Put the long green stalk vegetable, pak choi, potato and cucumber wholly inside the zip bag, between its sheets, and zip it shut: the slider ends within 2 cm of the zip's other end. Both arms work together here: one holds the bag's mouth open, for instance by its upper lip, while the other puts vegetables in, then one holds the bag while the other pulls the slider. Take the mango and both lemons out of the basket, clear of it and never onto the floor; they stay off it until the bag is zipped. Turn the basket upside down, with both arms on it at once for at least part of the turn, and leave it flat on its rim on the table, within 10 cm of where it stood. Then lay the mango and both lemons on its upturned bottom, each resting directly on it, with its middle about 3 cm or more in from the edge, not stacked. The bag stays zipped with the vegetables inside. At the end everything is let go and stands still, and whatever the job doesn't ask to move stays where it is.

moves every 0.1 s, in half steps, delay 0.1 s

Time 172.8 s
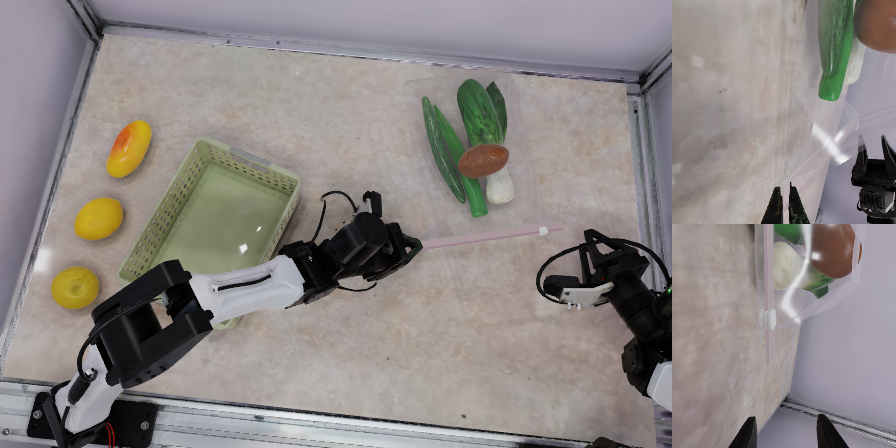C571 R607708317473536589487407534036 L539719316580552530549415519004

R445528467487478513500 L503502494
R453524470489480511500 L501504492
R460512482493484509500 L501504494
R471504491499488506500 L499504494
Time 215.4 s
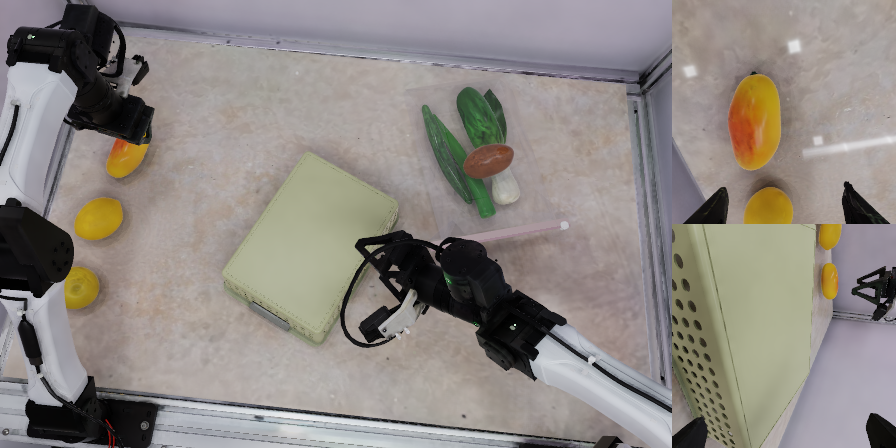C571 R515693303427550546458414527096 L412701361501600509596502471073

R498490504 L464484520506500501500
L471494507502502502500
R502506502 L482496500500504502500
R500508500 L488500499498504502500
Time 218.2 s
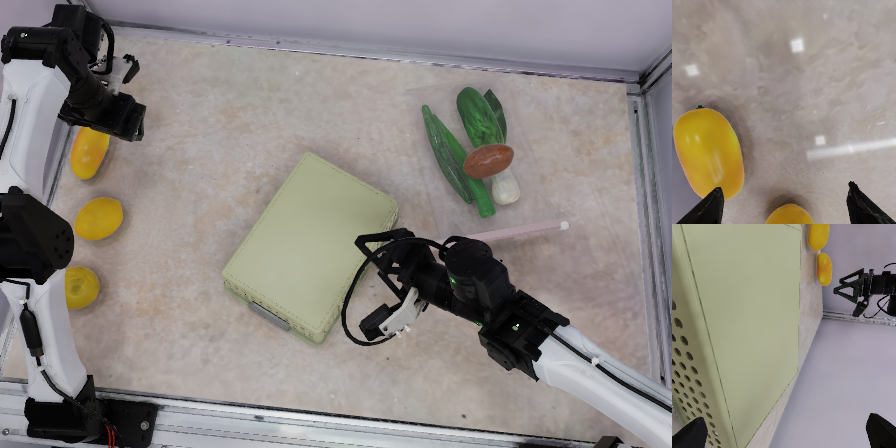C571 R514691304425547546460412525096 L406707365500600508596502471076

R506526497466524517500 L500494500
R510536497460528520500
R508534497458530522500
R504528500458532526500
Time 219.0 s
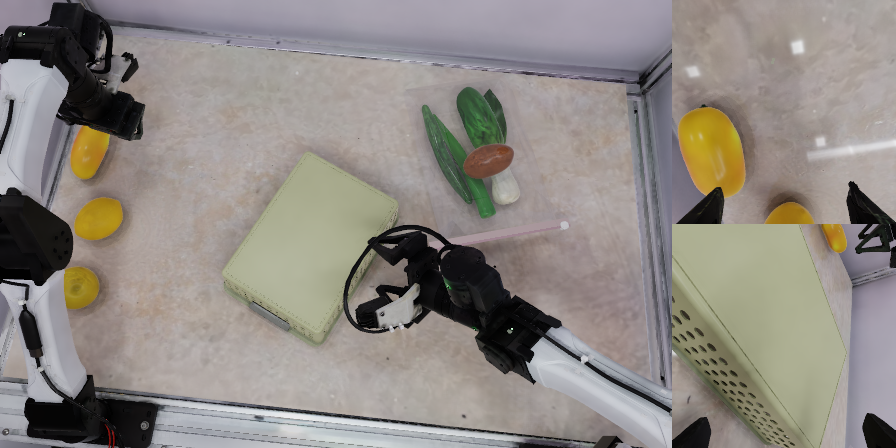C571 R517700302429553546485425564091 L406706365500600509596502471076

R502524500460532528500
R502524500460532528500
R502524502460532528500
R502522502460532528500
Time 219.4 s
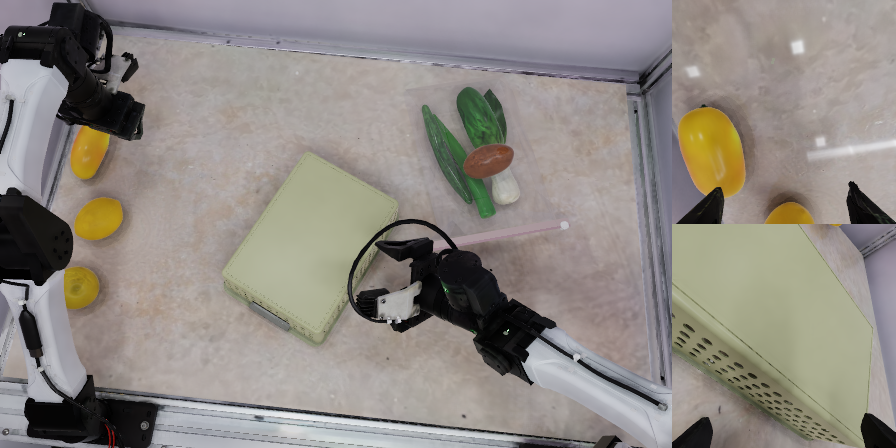C571 R518705301431556546503439579090 L406706365500600509596502471076

R502520502460532528500
R504522502459532528500
R504522502459532528494
R502522502459532528494
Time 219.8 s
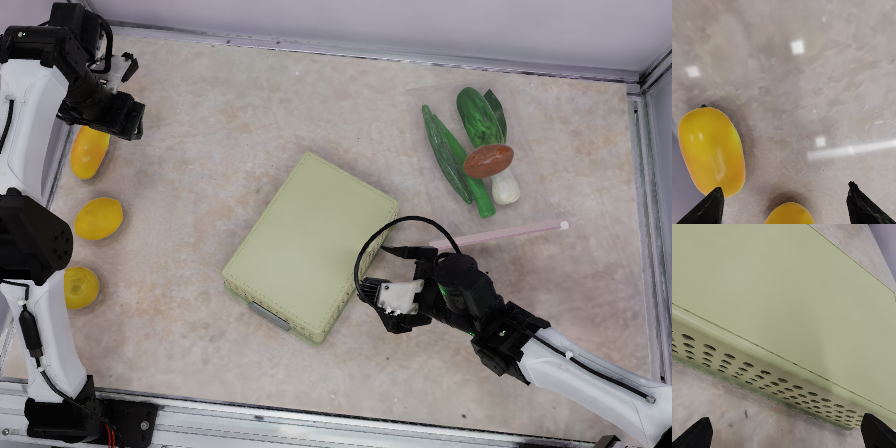C571 R519710301432558545521458588089 L406706365500600509596502471076

R504522502459532528495
R502522502460532528500
R498524502460530528500
R492526505459530530500
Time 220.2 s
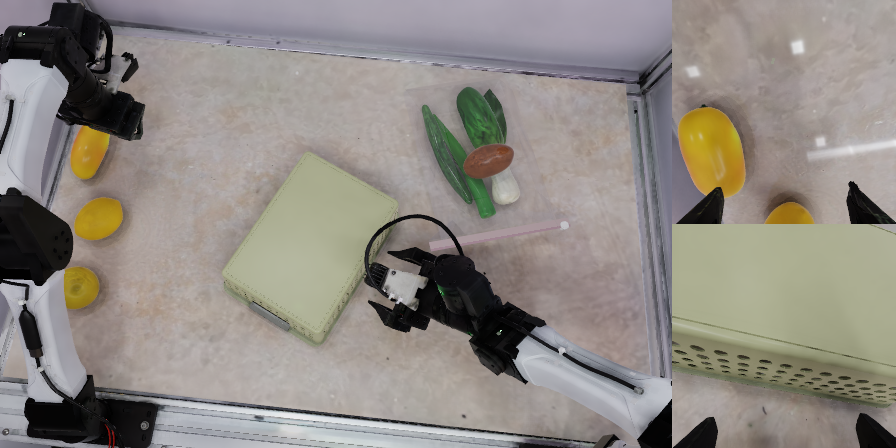C571 R521715301434561544540479589084 L406706365500600509596502471076

R481522512468524525500
R471516517478516520500
R454506525489508515500
R439492538499504514500
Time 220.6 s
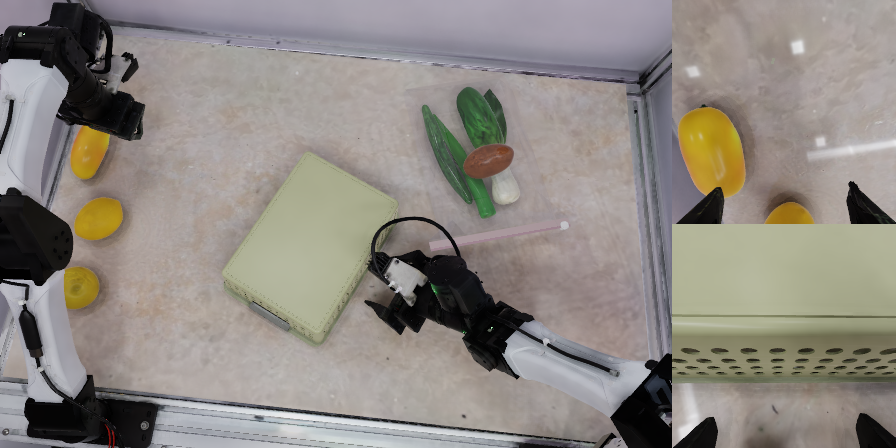C571 R521722301436565541552498585084 L406706365500600509596502471076

R422476550507500513500
R414468548509498513500
R414468546509496511500
R416470546509498509500
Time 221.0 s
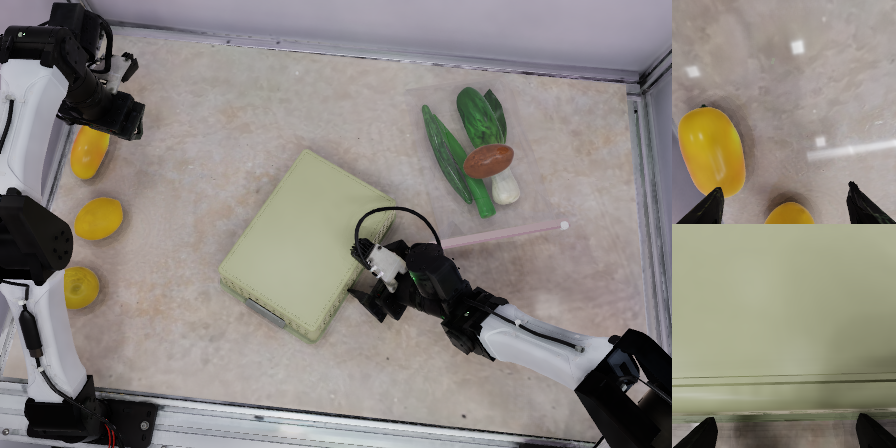C571 R512724307434563541554501584084 L406706365500600509596502471076

R420476544507498505500
R422480542506498503500
R423484540 L480506500503494512500
R423484540 L460510500506488524500
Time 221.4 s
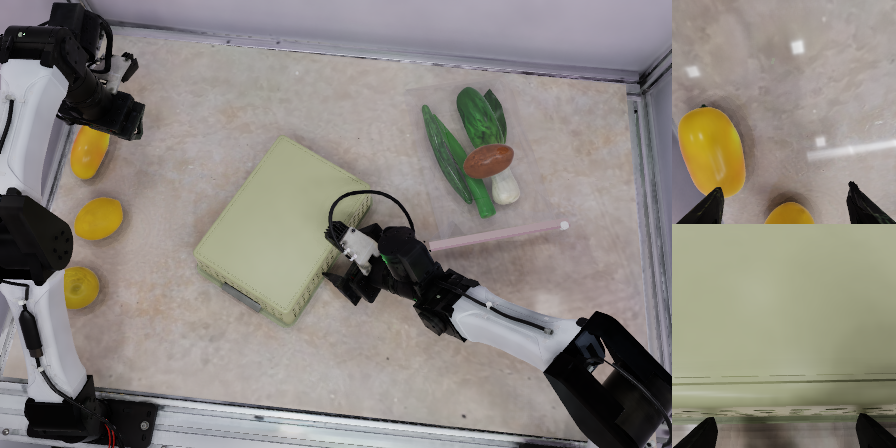C571 R501722314432561542553501585084 L405706365500600509596502471076

R427486537 L442512500511482533500
R429484537 L432502507520478538500
R469474511 L427494515526476542500
R509464485 L424492521528476543500
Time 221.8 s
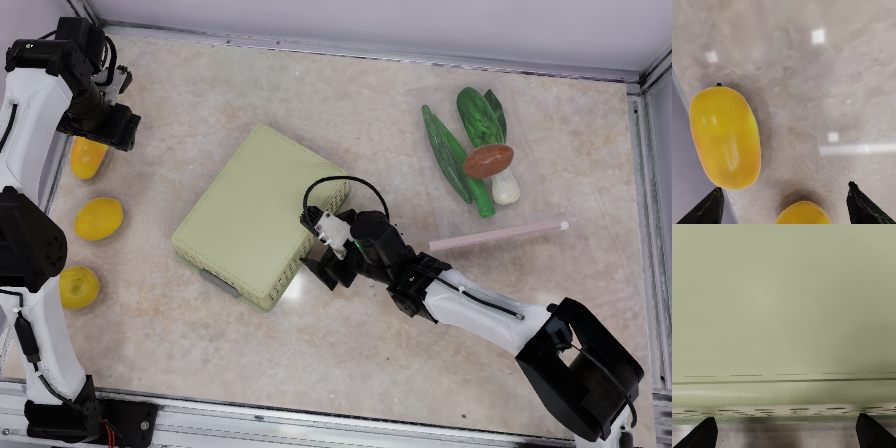C571 R492722320432560542553501585084 L399710362486599507596515476076

R543450464 L442490524523482534500
R558428456 L460490522518486522500
R557396462509498505500 L476488518513492513500
R553384471511498509500 L485488513511494507500
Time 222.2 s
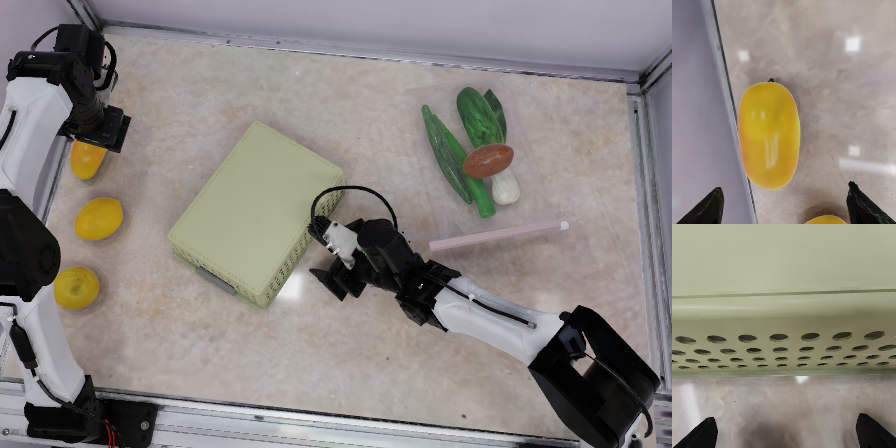C571 R498721314434564540553502585084 L392710364471595513594531484076

R555394471509498507500 L489490507509496505500
R559410466506498503500 L490492505506496503500
R558418460504496500500 L490492503506496503500
R554424457504494500500 L494492505504496502500
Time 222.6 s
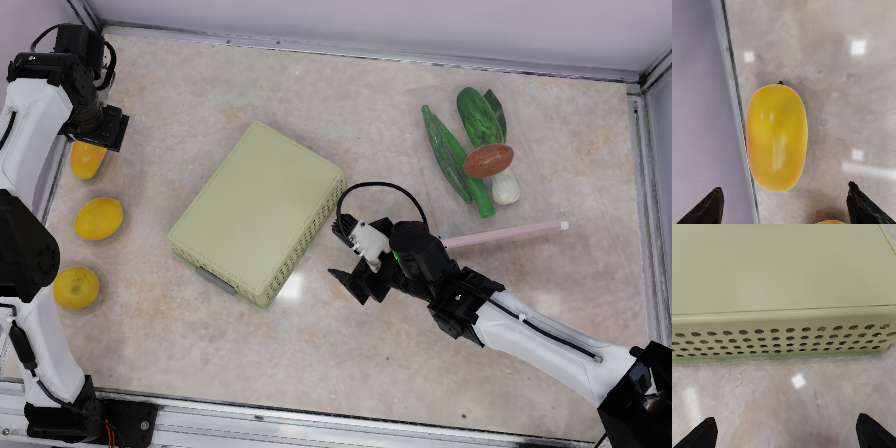C571 R506707310433561543555501583084 L391710364469594515593533486076

R541438466504494500500 L496494502
R537448470504494500500
R532460473504492500500
R532464473502492498500
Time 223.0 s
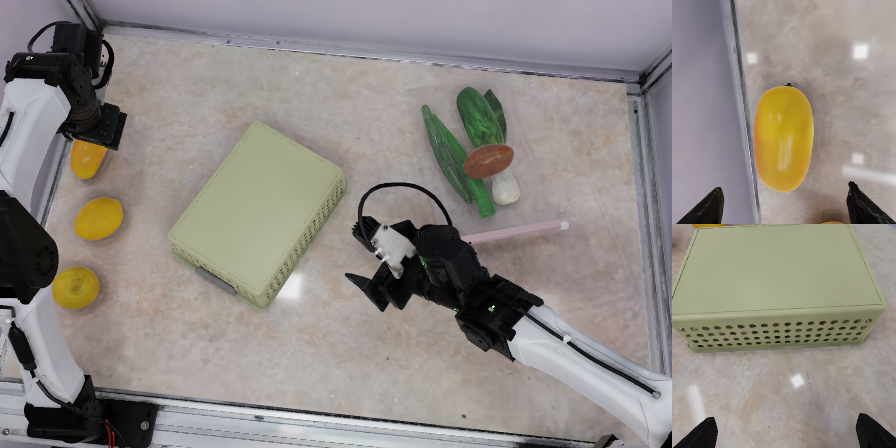C571 R513699306433560544556501583084 L391709364468593516593534488076

R528462473504492500500
R522460478504494502500
R518466480504494502500
R516472482504494502500
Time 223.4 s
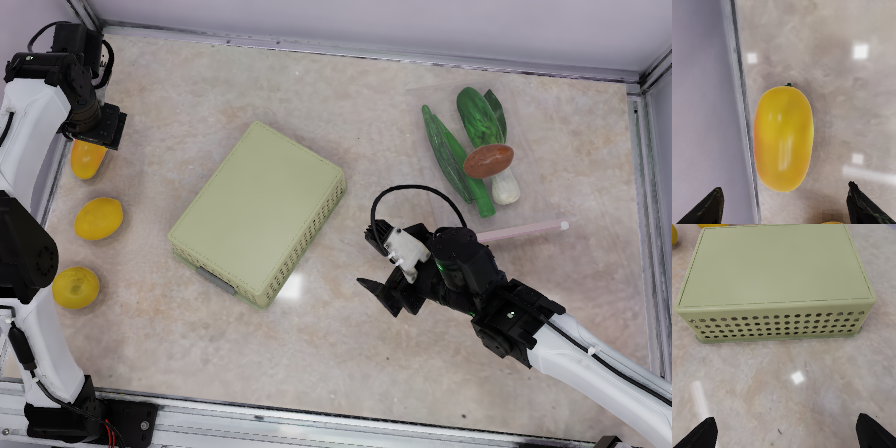C571 R517695304433561543555501583084 L391709364468593516593534488076

R515474485504494500500
R514474483504494500500
R512472483506492501500
R509474487506492501500
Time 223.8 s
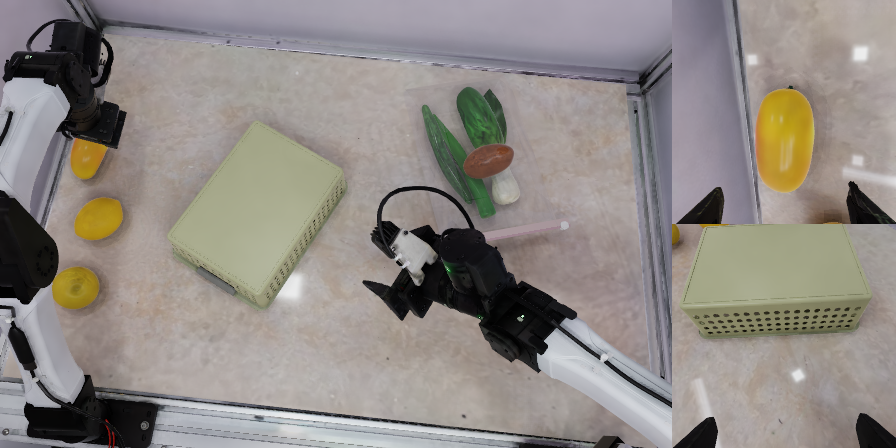C571 R519693303434562543555502583084 L391709365468593517593534488076

R507478489506494501500 L500504498
R503482492506494501500 L500504498
R501484492506494501500 L500504498
R501482492506494503500 L500504498
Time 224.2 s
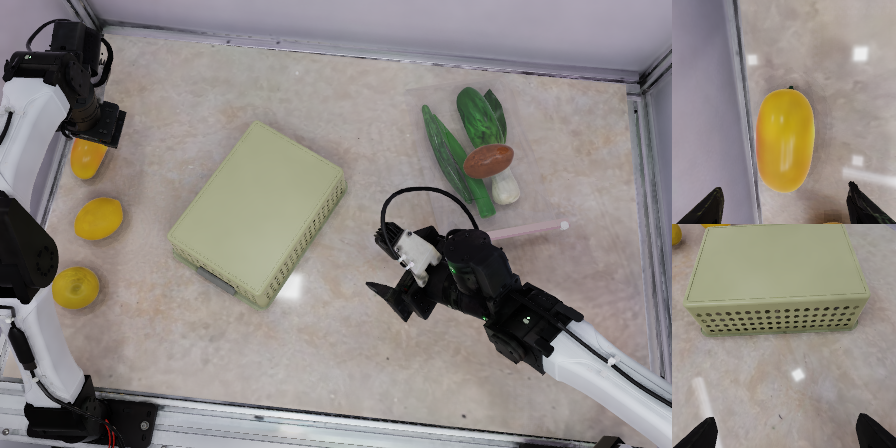C571 R520693302434562543555502583084 L391709365468593517593534488076

R501482492506494503500 L502504500
R499482494506494503500 L502504500
R498484498504496502500 L502504500
R498492500 L502506498
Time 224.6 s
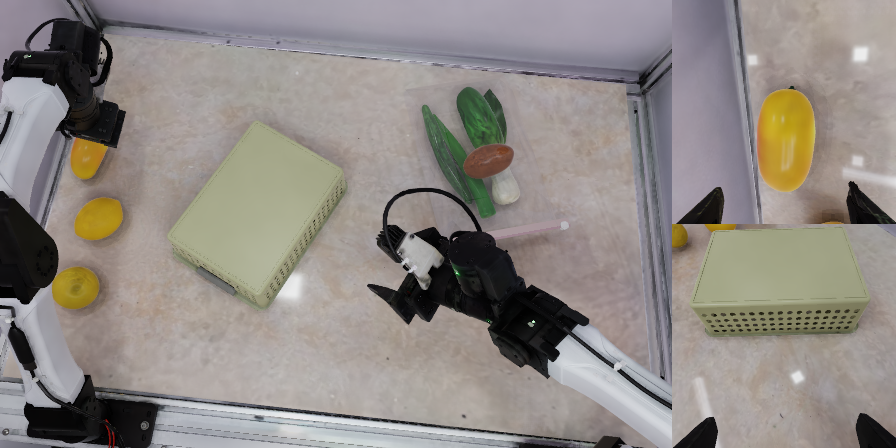C571 R520691301432560542554501584084 L391708365468593517593534488076

L502508498
L502506498
L502506498
L502506498
L502506498
L502506498
R498498502 L502506498
R498496504 L502506498
R498496504 L500506500
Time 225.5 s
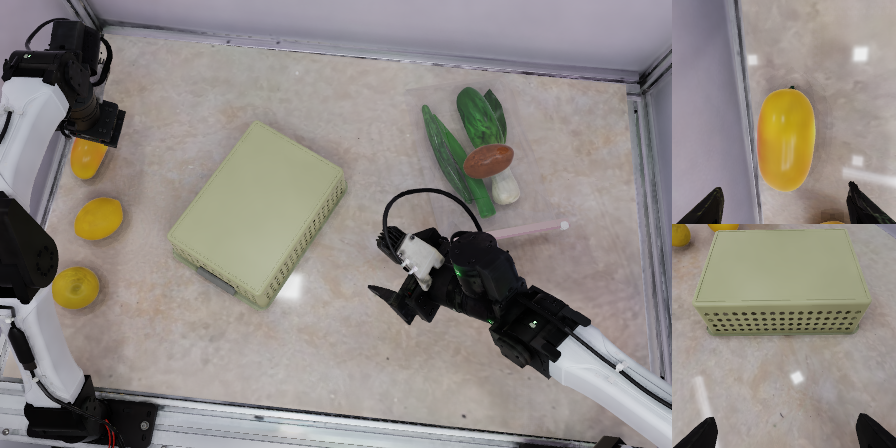C571 R520691301432560542553500585084 L391708365468593517593534488076

R498496504 L492530503500506500500
R498498502 L482552504500512500500
L482550506500512500500
L479540516504510500500
L483524528510508499500
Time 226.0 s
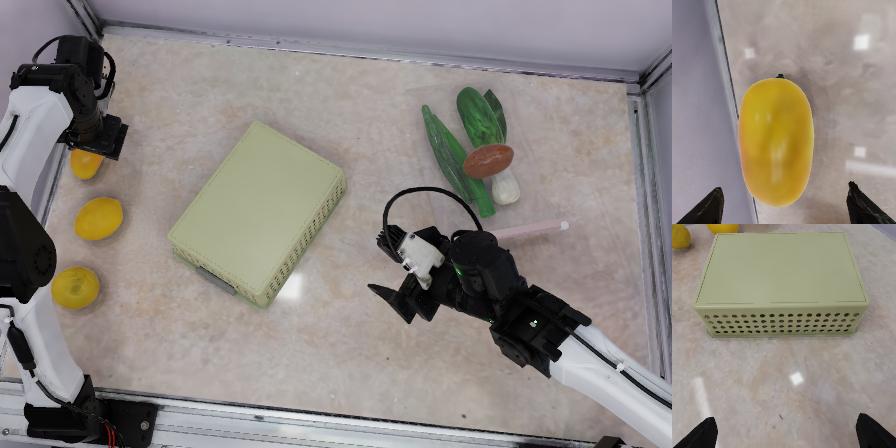C571 R520690301432560542553500585084 L389716363469594513593533484076

L486532525508508499500
L492534517504506500500
L491532515
L493524515
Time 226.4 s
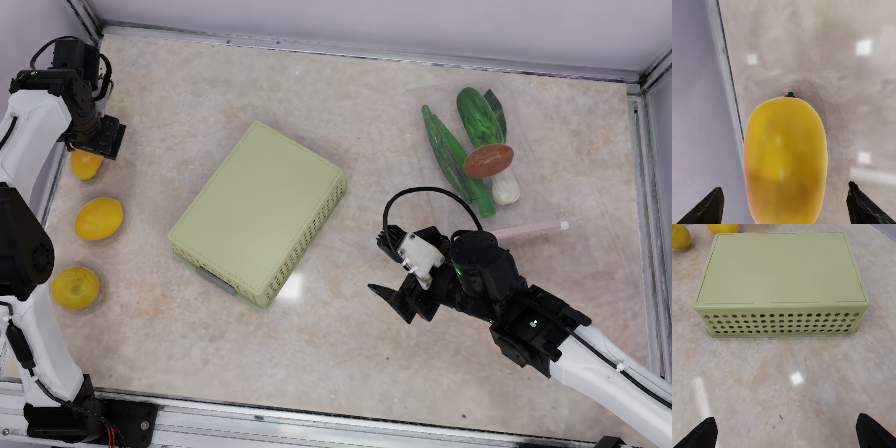C571 R520690301432560542553500585084 L387720365468594516592534483076

L491522513
L491522511
L491522509
L491524509
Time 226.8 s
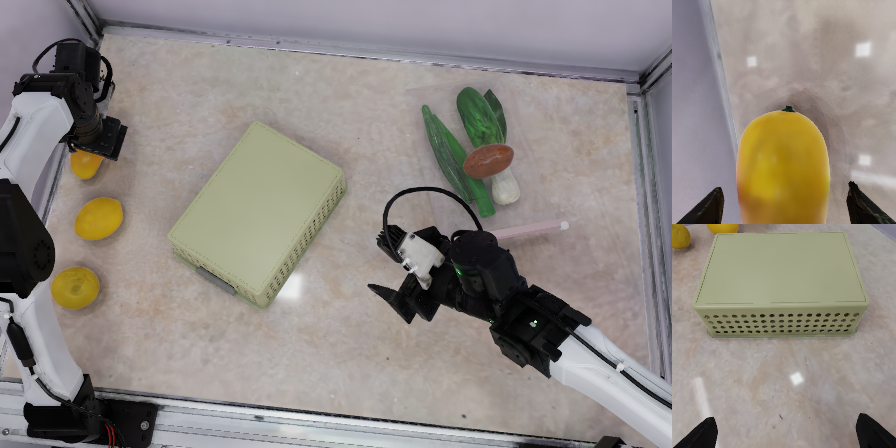C571 R520690301432560542553500585084 L386722366469593517593534483076

L493520509
L495514507502502500495
L496510504502502500495
L498506504502502500494
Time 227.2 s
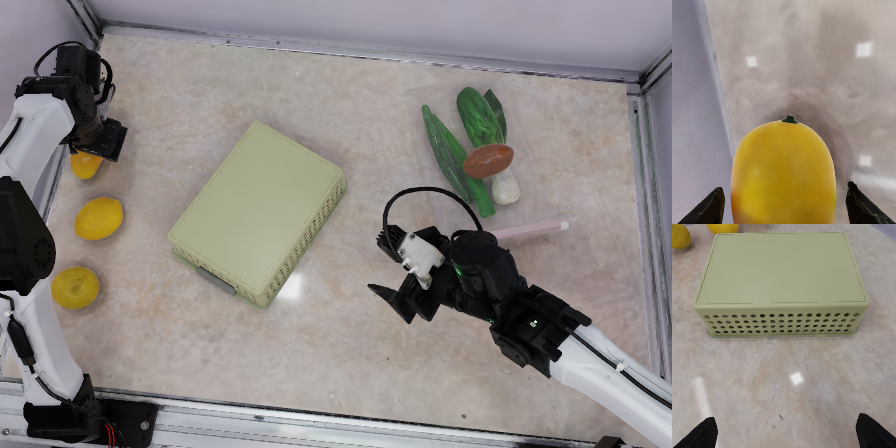C571 R520690301432560542553500585084 L385725367469593517593534483073

L498506504502502498494
L498506504502502498494
L498504502502502498494
L498504502500502500494
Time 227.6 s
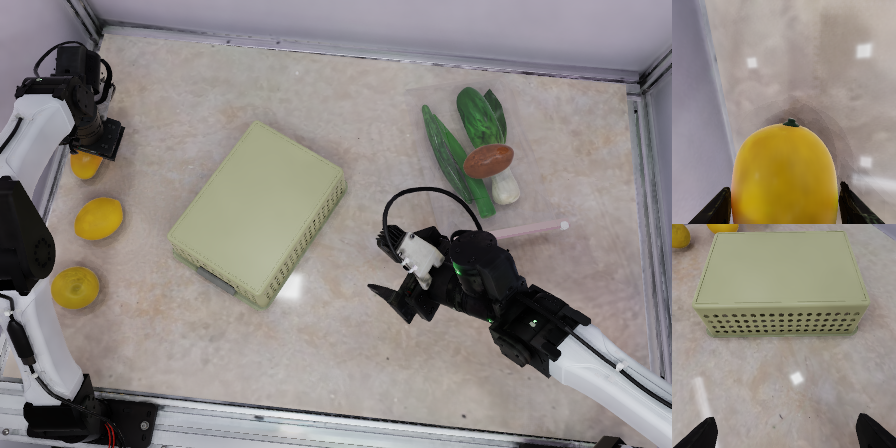C571 R520690301432560542553500585084 L385725367469593517592534483065

L500500502500502500494
L500498502502502500494
L500498502502500500494
L500498502500500500494
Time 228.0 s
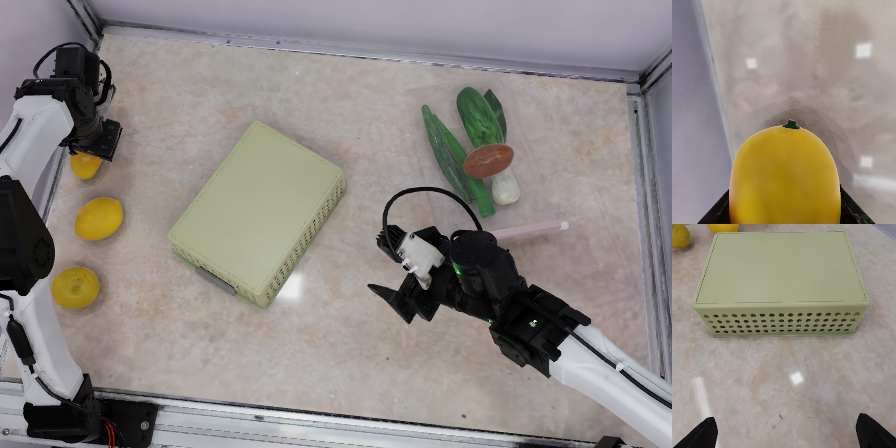C571 R520690301432560542553500585084 L385726367469593518592534482058

L500496500500500500494
L500496500500500500494
L500496502500500500494
L500496500500500500495
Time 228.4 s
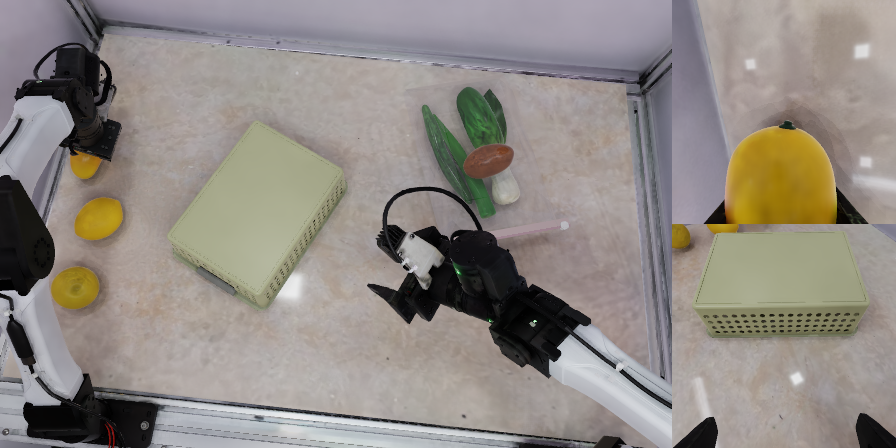C571 R520690301432560542553500585084 L385726367470594518593533482052

L500496502500500500495
L500496502502500500507
L500496504
L500496504
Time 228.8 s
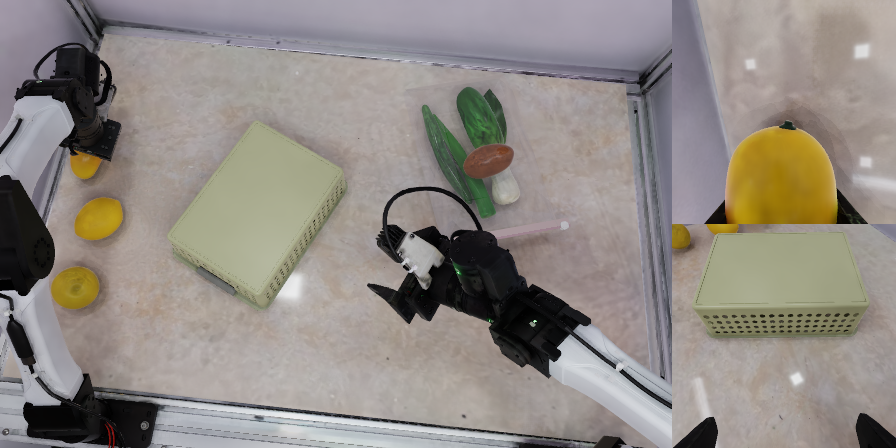C571 R520690301432560542553500585084 L385726367470594518593533482052

L500496502
L500496500
L500496500
L500496500
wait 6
L513456491500502500500
L527414483500504500500
L540372476502506500500
L548340475504506502500
L556340473504508502500
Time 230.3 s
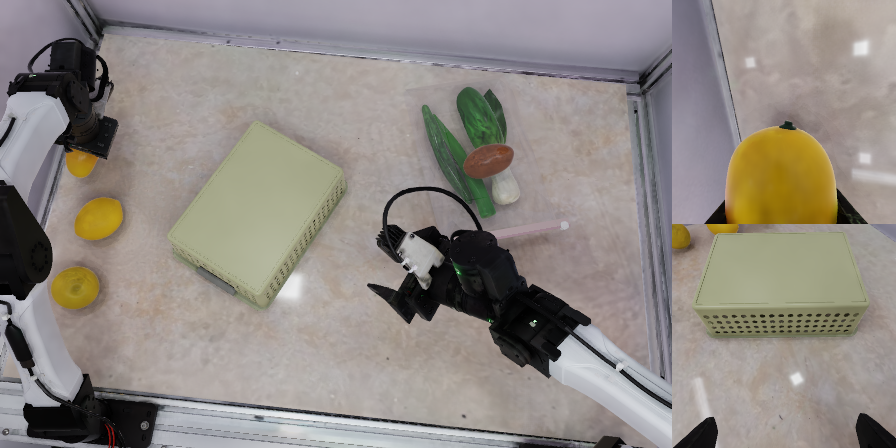C571 R520690301432560542553500585084 L387718366470594518592533481052

L557364462498506500500
L559406450494506501500
L565434444490504501500
L575458443492506503500
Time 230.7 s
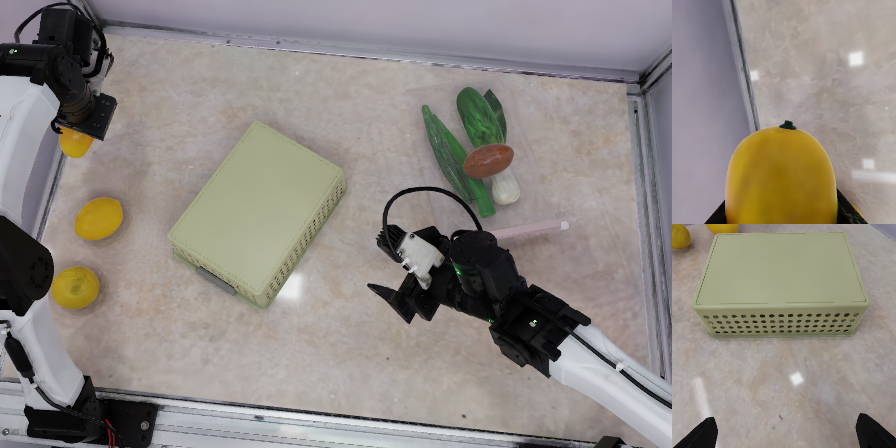C571 R520690301432560542553500585084 L395698364472593523591534477052

L581468448494506503500
L582476454498504502500
L578488450498502504500
L574496451496502504500
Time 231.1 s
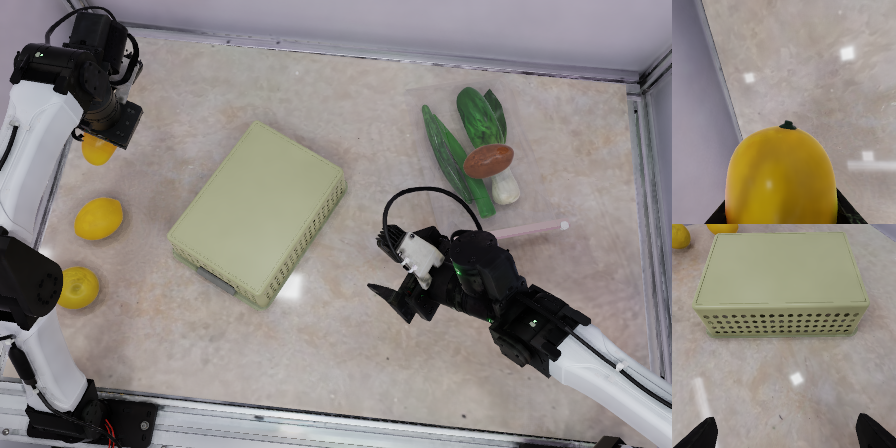C571 R520690301432560542553500585084 L409693358474594523590532470052

L572498453498502504500
L572494457500502504500
L570494455501502506500
L572492457501502506500
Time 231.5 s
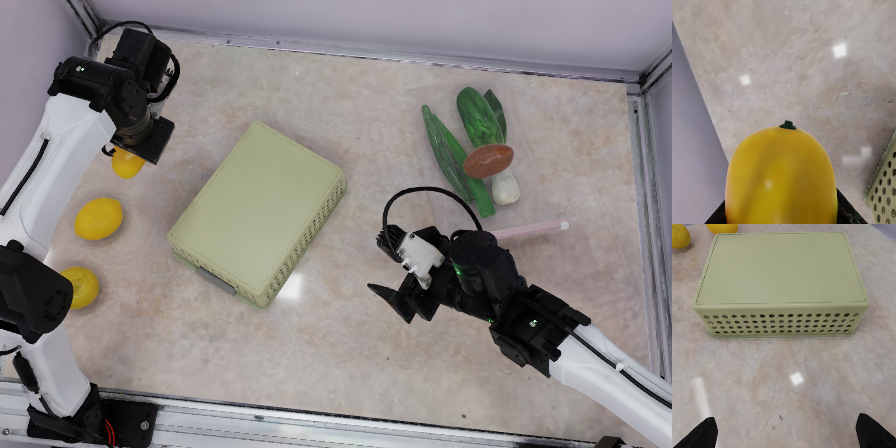C571 R520690301432560542553500585084 L422694352476594524588531465052

L572494455501502506500
L570494455499502506500
L568494455501502506500
L566494455501502506500
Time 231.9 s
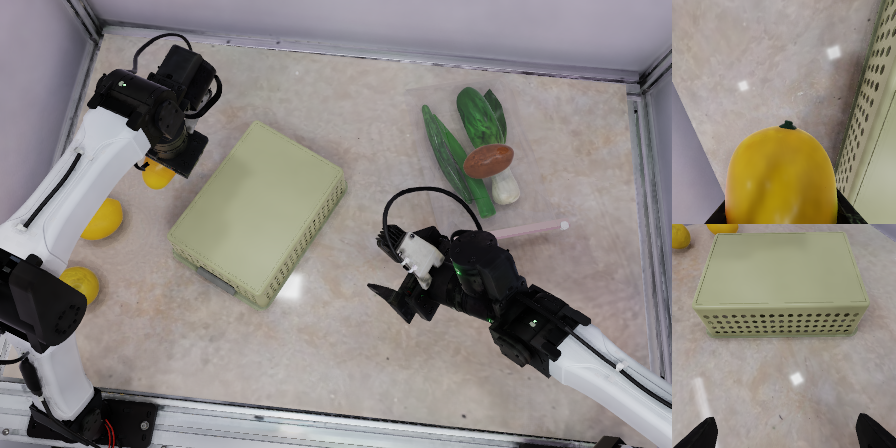C571 R520690301432560542553500585084 L435693347477594525586531460052

L568494459501502506500
L569494461501502506500
L571494465501502506500
L573500467501502508500
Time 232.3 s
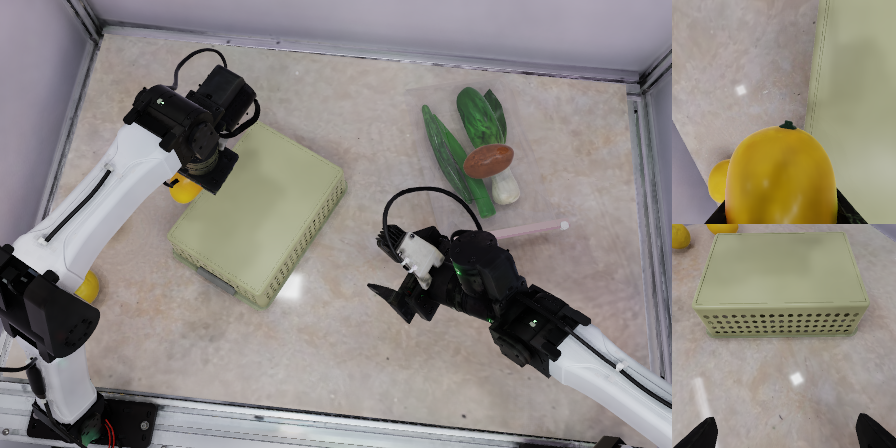C571 R520690301432560542553500585084 L448692341479594527584531456052

L571510467499502508500
L571514463499502508500
L569512465501502508500
L571508467507502505500
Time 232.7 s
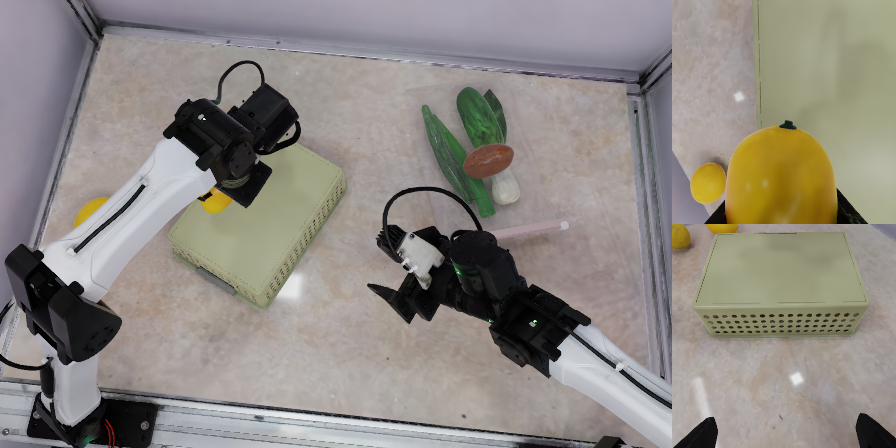C571 R520690301432560542553500585084 L461692336481594528582531452052

L573506467508502503500
L569516469506502503500
L568524473504502504500
L543546484499498510500
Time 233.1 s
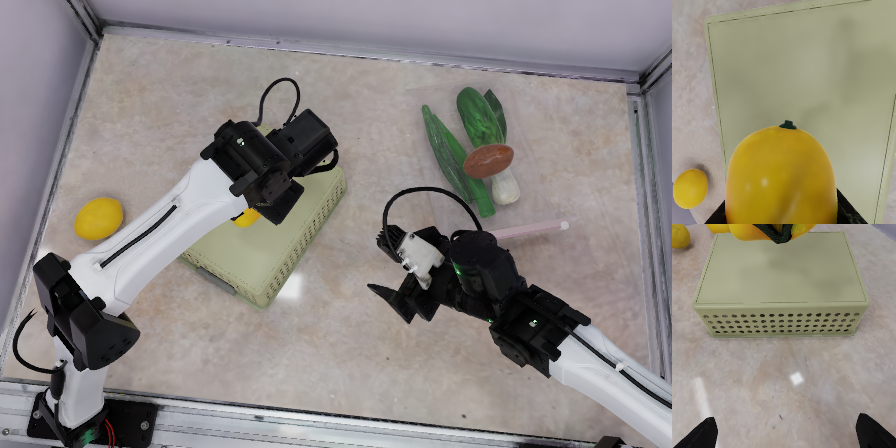C571 R520690301432560542553500585084 L473692330485594532580530449052

L519562492495496515500
L502566500495494515500
L496560502497494512500
L494546503499496510518
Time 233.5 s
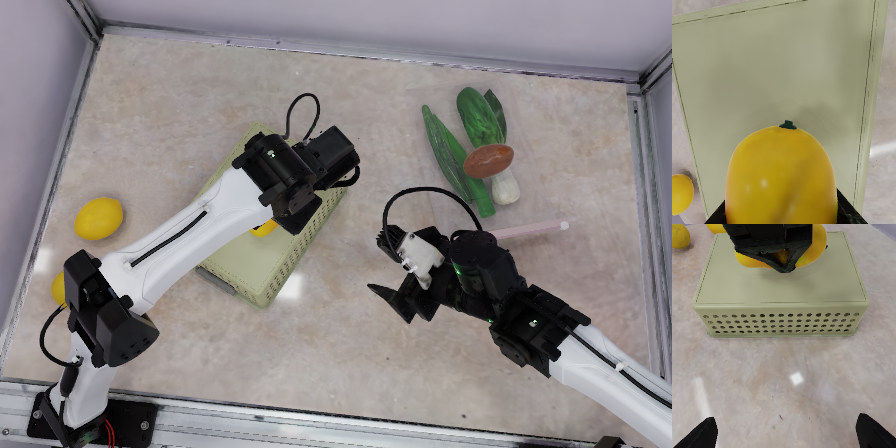C571 R520690301432560542553500585084 L478698328483594529579531448052

L496536502501496510518
L496526502501496508513
L494524503501496508500
L494524501501496510500
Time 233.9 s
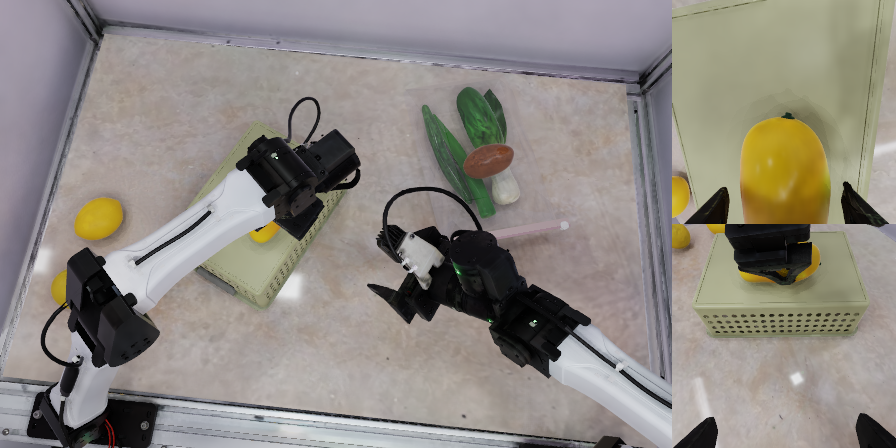C571 R520690301432560542553500585084 L478700328483594529579531448069

L494524501499496510500
L503480488506496501500
L515434472513498493500
L499408468511504491500
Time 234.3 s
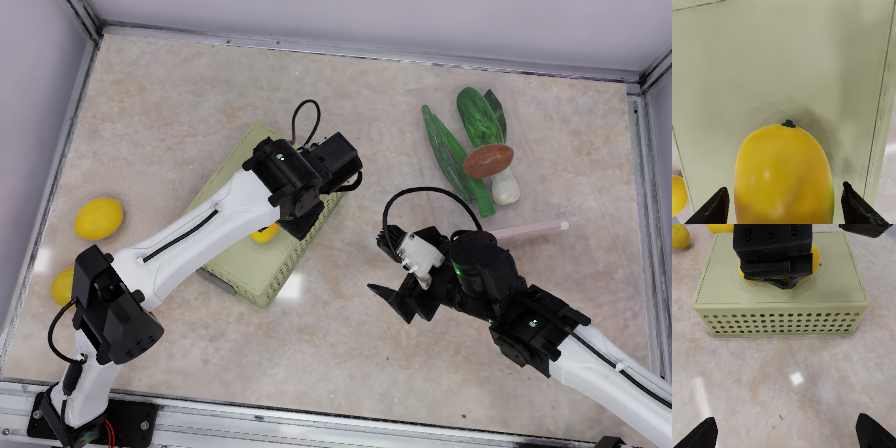C571 R520690301432560542553500585084 L478702328480593529580533449069

L477394470509508489500
L442406485499512492500
L415430494490516497500
L399466498480518504505
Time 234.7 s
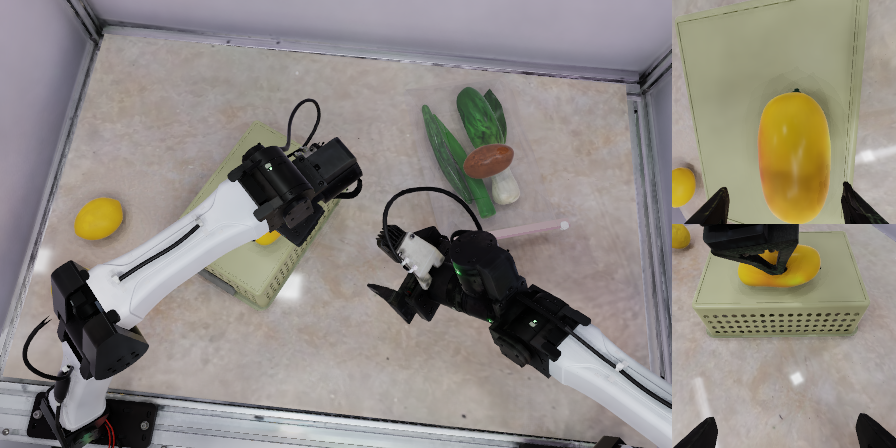C571 R520690301432560542553500585084 L476692325484593533579532448069

L399488498473522507505
L409490493474526502505
L415484490480530496500
L414478488483530492500
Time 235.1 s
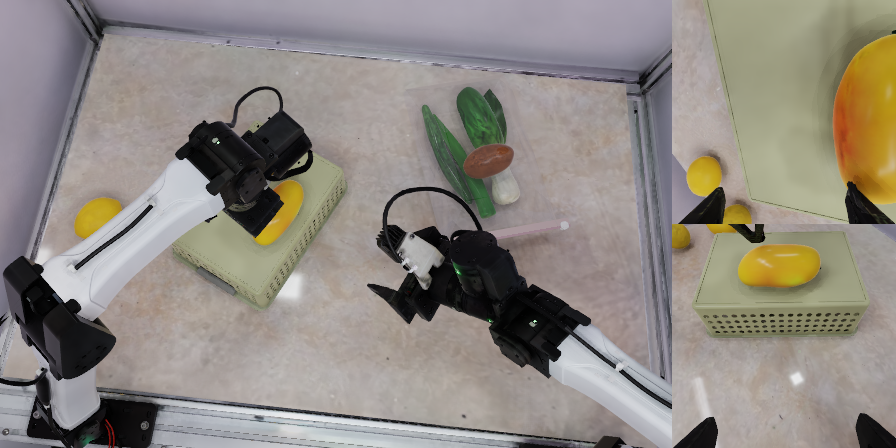C571 R520690301432560542553500585084 L460693327480595524575530441074

L421474494489530487500
L426476501491530485500
L428484503491530485500
L430486503489532485506
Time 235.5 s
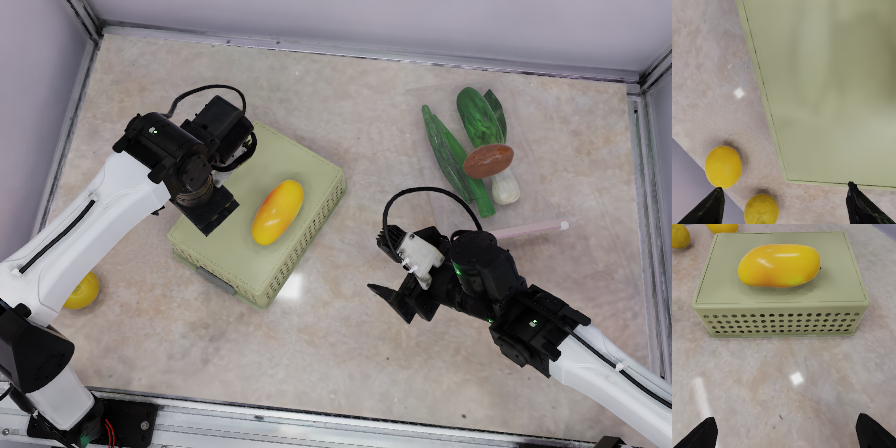C571 R520690301432560542553500585084 L445692327483597518570525433075

L430486501489532485506
L430484501491532485506
L430486499491532485500
L430486499491532485500
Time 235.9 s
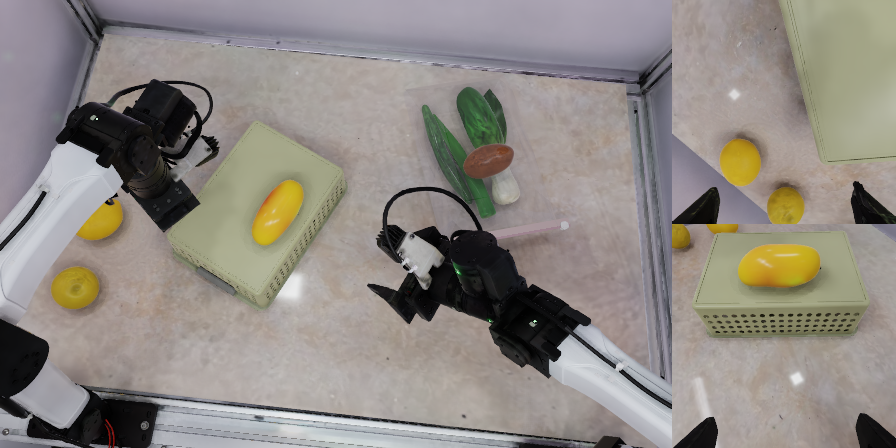C571 R520690301432560542553500585084 L431692328487598512565518427082

L430486499491534485500
L432486499491534485500
L431486495491534487500
L431486493491534487505
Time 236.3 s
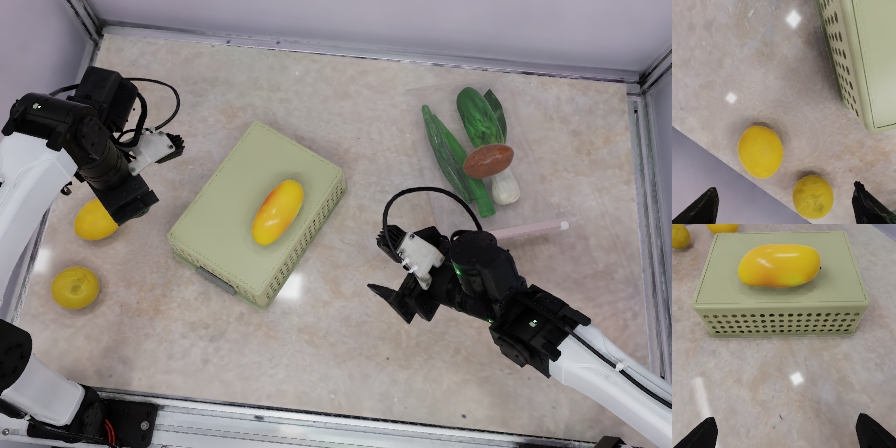C571 R520690301432560542553500585084 L417693330490599508559512420082

L431486491489534487505
L431492491487532485505
L431496493487532485500
L462496498491528487500
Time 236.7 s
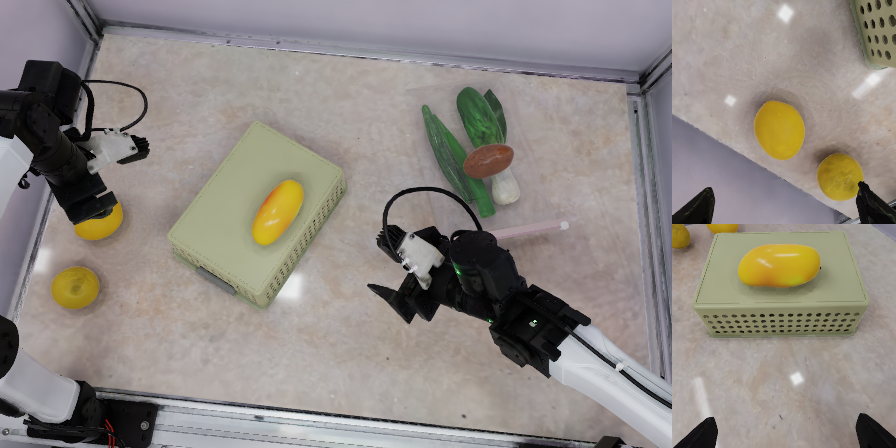C571 R520690301432560542553500585084 L403693330493600503552507415088

L478512498493526487500
L492520497495522486500
L492528499497518486500
L496536498497514488500
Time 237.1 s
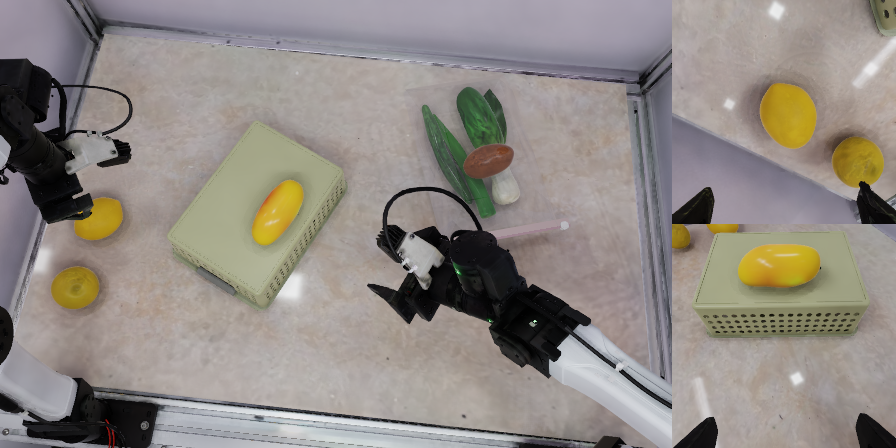C571 R520690301432560542553500585084 L396695330495600500545502411088

L502538500499510490500
L512530503501510490500
L515524505503508490500
L515518505503506490500
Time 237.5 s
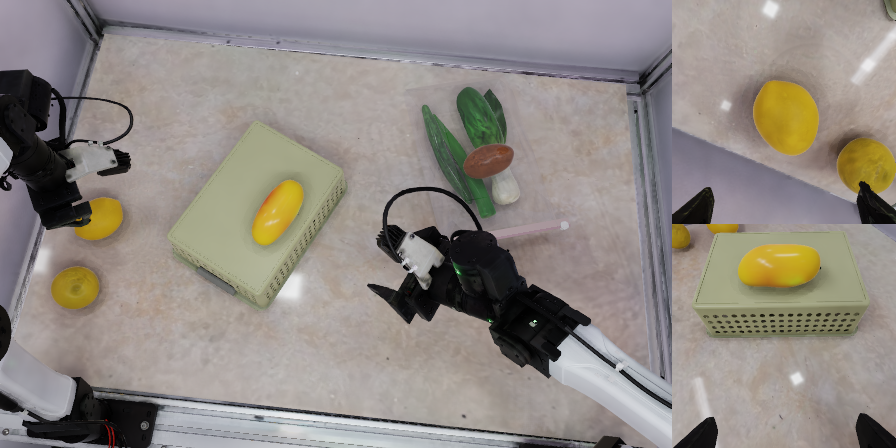C571 R520690301432560542553500585084 L394701330495600498543500410088

L513518505503506490500
L514518503501506490500
L514516503501506490500
L514510501501506490500
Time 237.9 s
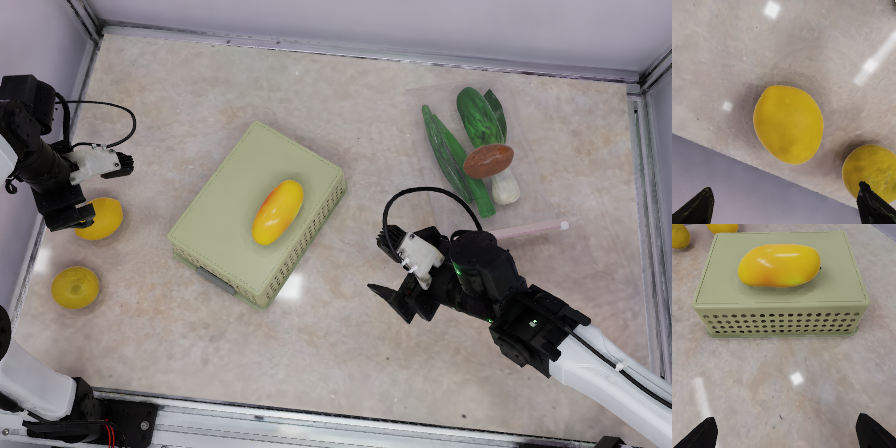C571 R520690301432560542553500585084 L394704330495600499543501410088

L514506501501506490500
L514504499501506490500
L514502499499504490500
L514500499499504490500
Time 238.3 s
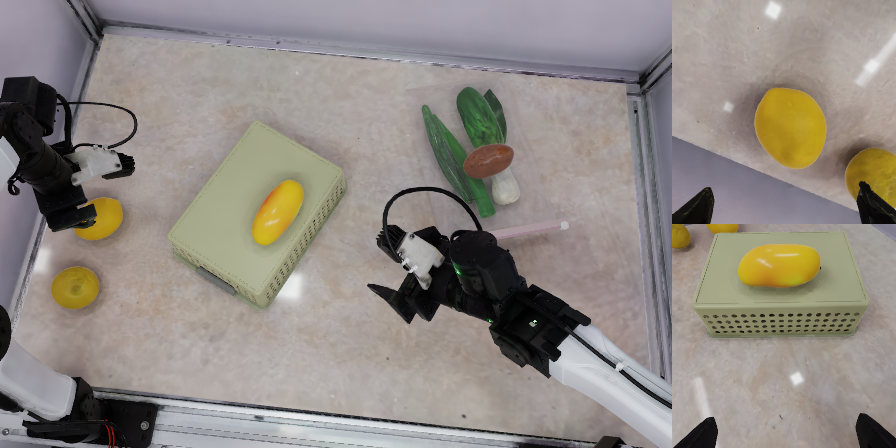C571 R520690301432560542553500585084 L394705330495600499543501410088

L514498499499504490500
L512498499499504490500
L510498497499504492500
L506498497
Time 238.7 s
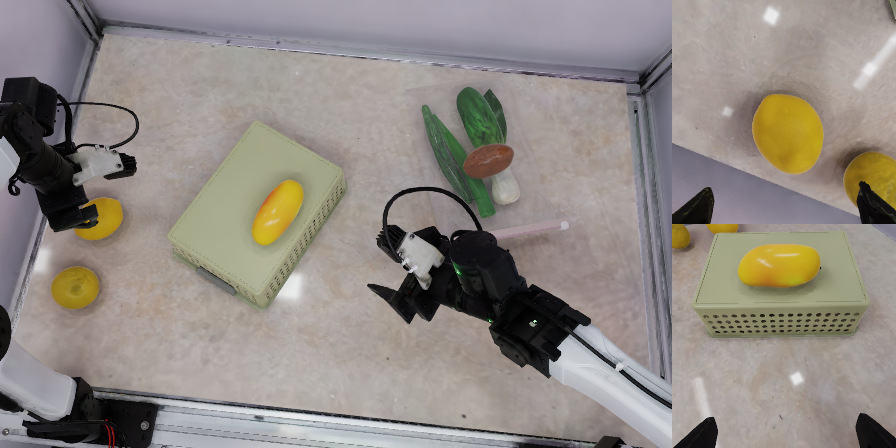C571 R520690301432560542553500585084 L396705331498600499541500409088

hold
hold
L498498496
hold
